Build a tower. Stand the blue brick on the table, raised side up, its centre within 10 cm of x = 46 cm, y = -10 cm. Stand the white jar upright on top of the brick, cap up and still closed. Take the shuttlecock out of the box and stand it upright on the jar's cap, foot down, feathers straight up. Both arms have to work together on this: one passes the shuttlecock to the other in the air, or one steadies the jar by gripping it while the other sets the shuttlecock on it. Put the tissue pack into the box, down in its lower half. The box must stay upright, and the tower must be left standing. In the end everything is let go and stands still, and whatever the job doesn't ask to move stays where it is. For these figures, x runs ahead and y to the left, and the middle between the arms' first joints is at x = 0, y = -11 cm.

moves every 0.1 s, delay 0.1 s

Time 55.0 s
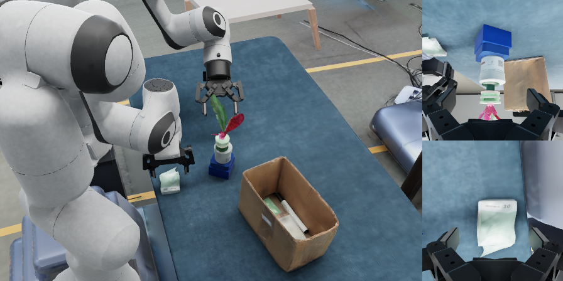C547 R466729431501600500401501484084e442576367 L503704467506553415600501507085e427582485

R495499514500489500500
R496500511500491501500
R496501510500491501500
R496502509500491501500
R496502509499490501500
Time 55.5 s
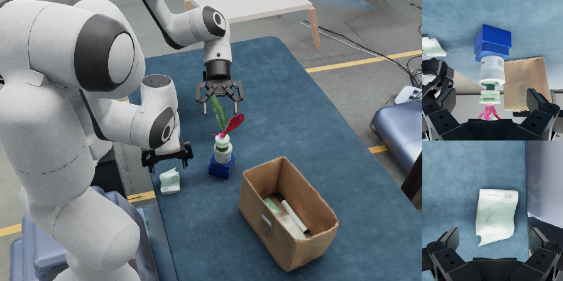C547 R464729435501600500403501476084e443577368 L503704467506553416600501507085e427582485

R495501509499490501500
R495501510500490501500
R496501509500491501500
R496501506500493500500
R497501503500495500500
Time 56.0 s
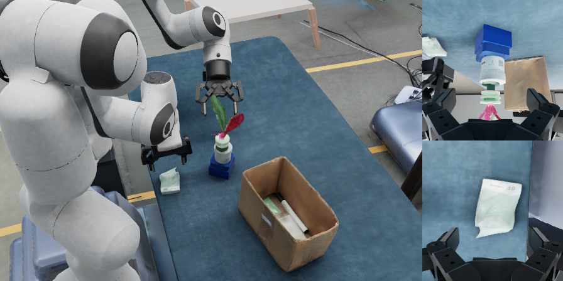C547 R464729438501600500405501469084e443577370 L503705467505553415600501507085e427582485

R497501501500496500500
R497500501
R497500501
R498500501
hold
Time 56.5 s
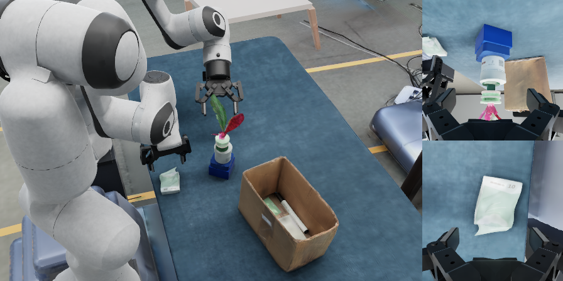C547 R463729438501600500406501466084e444577371 L503704467505553416600501507085e427582485

hold
hold
hold
hold
hold
